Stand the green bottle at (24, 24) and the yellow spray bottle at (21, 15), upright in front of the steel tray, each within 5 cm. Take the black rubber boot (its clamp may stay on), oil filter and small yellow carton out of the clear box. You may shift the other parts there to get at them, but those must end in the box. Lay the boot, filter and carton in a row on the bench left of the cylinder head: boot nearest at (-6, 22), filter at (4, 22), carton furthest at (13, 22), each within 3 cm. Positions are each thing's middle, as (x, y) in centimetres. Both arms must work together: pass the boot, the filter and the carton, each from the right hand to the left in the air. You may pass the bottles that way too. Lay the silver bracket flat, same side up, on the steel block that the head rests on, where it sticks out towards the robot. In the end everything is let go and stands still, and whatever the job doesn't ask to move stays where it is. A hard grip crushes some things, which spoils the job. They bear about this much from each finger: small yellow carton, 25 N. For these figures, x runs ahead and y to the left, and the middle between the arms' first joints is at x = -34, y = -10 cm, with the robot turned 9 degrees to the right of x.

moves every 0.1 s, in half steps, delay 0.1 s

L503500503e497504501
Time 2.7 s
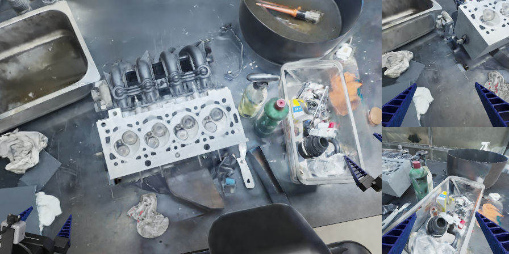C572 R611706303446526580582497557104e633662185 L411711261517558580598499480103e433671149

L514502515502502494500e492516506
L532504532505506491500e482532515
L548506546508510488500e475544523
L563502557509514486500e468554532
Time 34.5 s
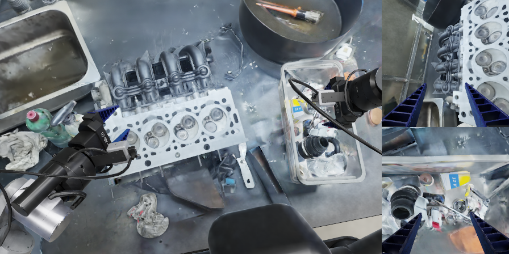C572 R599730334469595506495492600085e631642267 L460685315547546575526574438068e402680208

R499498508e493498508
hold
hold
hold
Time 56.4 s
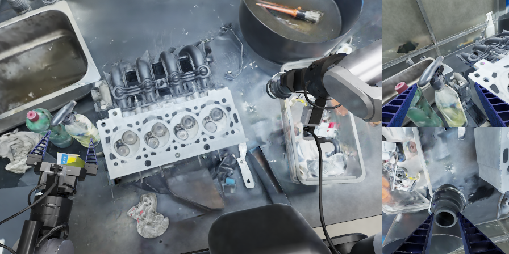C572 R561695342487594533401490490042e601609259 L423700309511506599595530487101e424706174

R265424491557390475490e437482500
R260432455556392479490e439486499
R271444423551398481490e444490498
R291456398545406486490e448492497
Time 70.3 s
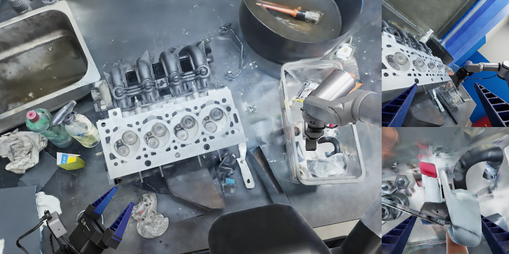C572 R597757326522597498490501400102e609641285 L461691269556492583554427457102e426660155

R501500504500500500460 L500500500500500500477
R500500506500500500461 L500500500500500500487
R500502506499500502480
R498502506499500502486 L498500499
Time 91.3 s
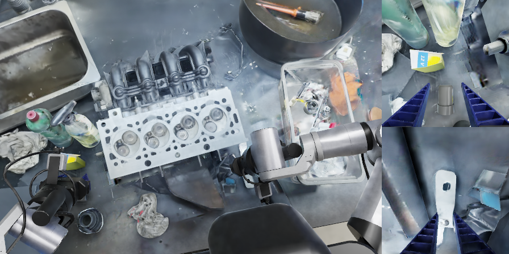C572 R543760297498600505404500472027e608667291 L415737288498582557600504498056e407642196

R501498496499498497490e497494501
R501488490496492499490e497482501
R498476480492484499490e497466501
R495460477492478499490e496454499
R493448470489472501490e495444496
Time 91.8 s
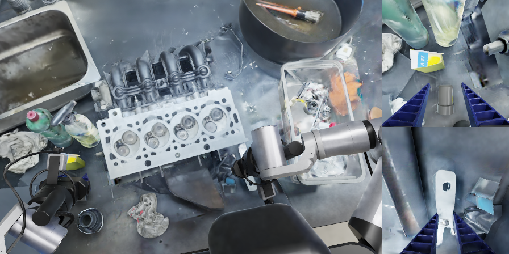C572 R544757294499600500407499464027e608663291 L415737288498582557600504498056e407642196

R490440461486468504490e496436492
R487434458485468506490e498432487
R484428453485468508490e499432483
R480426451486470510490e501432479
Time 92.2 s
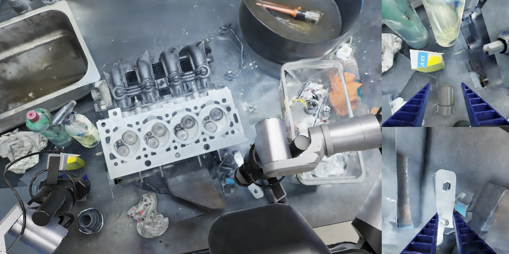C572 R541742283498599486420490440027e608649289 L415737288498582557600504498056e407642196

R477426450489472513490e502436475
R476430452490474516490e505442472
R477436456490478516490e505450472
R478446465493482515490e504460476
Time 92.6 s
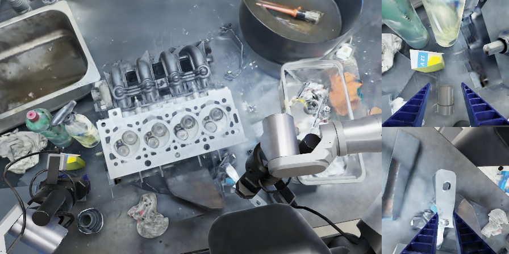C572 R537729273492597476434477428027e609639285 L415737288498582557600504498056e407642196

R484460473496488511490e504472482
R490476486498494506490e502482488
R495490496e499492496
R496496501
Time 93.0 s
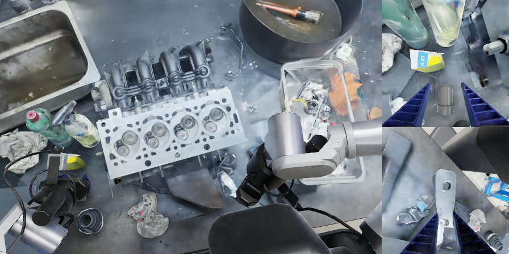C572 R535723268488595472442471424027e609634282 L415737288498582557600504498056e407642196

hold
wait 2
R492504504503502499490e491496501
R479518512508504496490e468492513
R461534523515506492490e436486521
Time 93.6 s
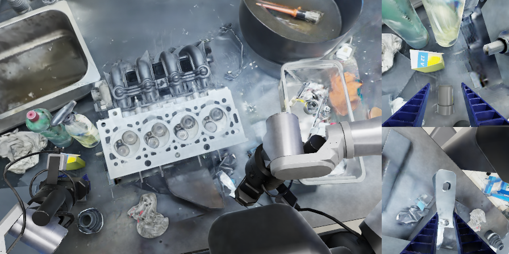C572 R533723269489596474441472424027e606634283 L415737288498582557600504498056e407642196

R447548526520506492490e408480524
R440556528524506491490e390480520
R439560526526504492490e380482511
R441558518523502495490e380484500
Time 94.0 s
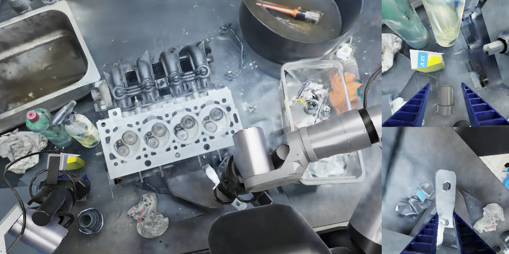C572 R522734274494599489436488424027e588631287 L415737288498582557600504498056e407642196

R451552513520500496490e394488490
R465542509518498498490e416492487
R481526506511498497490e449496489
R494510504e479496493
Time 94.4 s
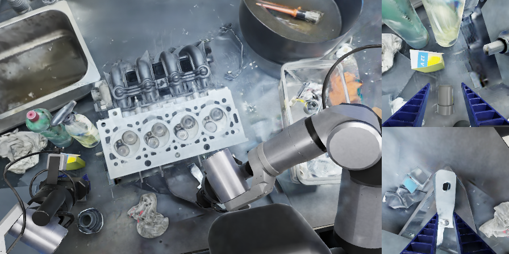C572 R513744276496600502436499423027e569629286 L415737288498582557600504498056e407642196

R499500504
hold
hold
hold
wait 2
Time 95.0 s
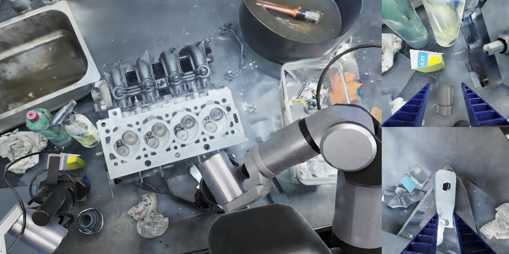C572 R512744276496600503436500423027e566629286 L415737288498582557600504498056e407642196

hold
R499504502
R499506502
R500506500e515528520
R499504497497500501520e519536525
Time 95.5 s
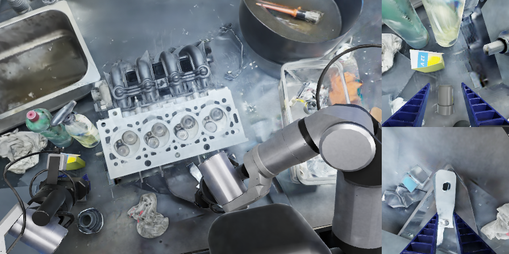C572 R512745277497600505436502423027e567630286 L415737288498582557600504498056e407642196

R497504495497500501520
R496502499500500500514
Re504512506
Re508510507
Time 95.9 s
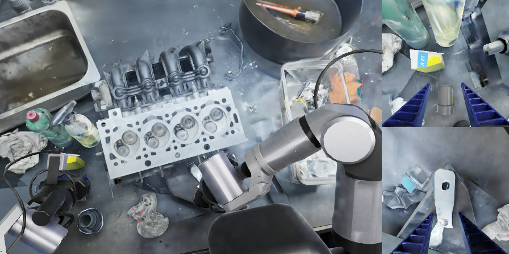C572 R512745277497600504436501423045e568634289 L415737288498582557600504498056e407642196

hold
hold
hold
hold
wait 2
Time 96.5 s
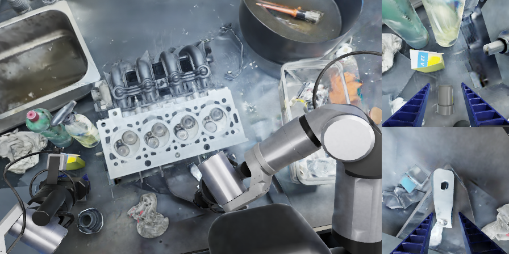C572 R512745276497600503436500423045e569635289 L415737288498582557600504498056e407642196

hold
hold
R498480506499502502500e512488496
R489434513500504506500e534460482
R480398515501504511500e546442469
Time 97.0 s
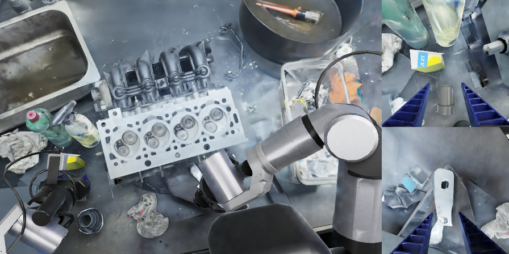C572 R512742277496600503435499424045e571634289 L415737288498582557600504498056e407642196

R480412508503502511500e539452471
R491458503502500507500e520476485
R501492498
hold
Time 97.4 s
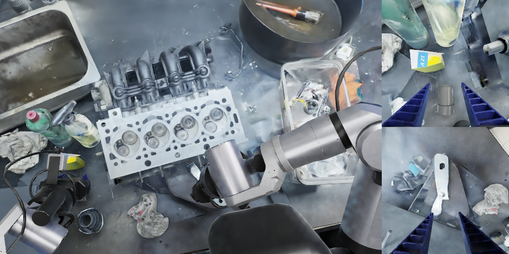C572 R509729279490599504434496425045e577626285 L415737288498582557600504498056e407642196

hold
hold
hold
hold
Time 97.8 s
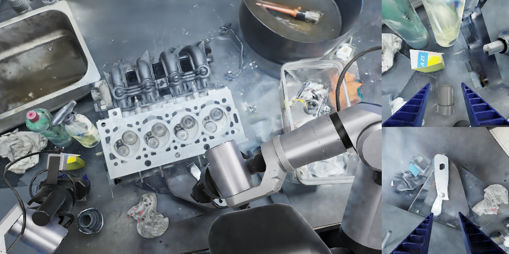C572 R509729278490599504435496424045e577626285 L415737288498582557600504498056e407642196

hold
hold
hold
hold
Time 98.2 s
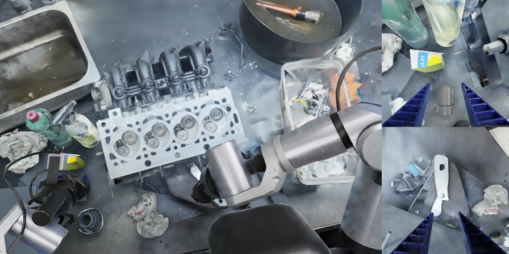C572 R509729278490599503435496424045e577626285 L415737288498582557600504498056e407642196

hold
hold
hold
hold
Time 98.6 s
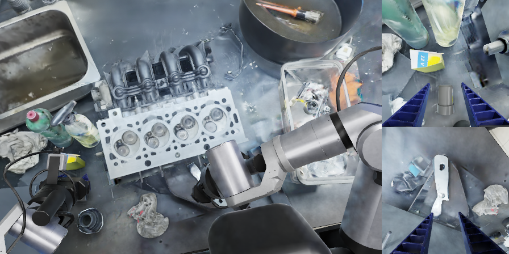C572 R509729278490599503435496424045e577626285 L415737288498582557600504498056e407642196

done
